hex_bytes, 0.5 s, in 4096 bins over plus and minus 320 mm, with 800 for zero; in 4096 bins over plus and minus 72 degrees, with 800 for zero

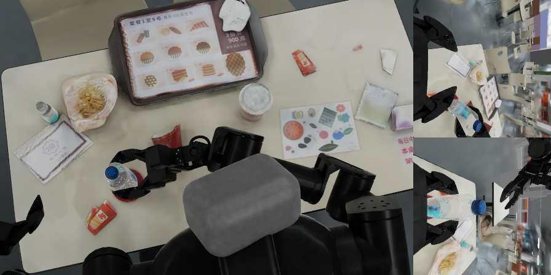R -232 1268 178, -89 43 -16, -18 0 98, 62. L -433 1193 142, 14 59 80, 98 0 -18, 92. Camera 1422, 0 98 22, 100 0 0

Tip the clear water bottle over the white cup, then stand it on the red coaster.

7DF802811800800800854800800800800800800000
